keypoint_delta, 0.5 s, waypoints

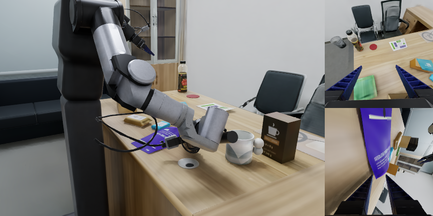R 80 395 909, -28 46 84, -32 -87 37, 40. L -66 122 1522, 77 61 19, 24 0 -97, 103. Camera 427, 0 29 96, 100 0 0

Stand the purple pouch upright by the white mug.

R484504518499495501502503498
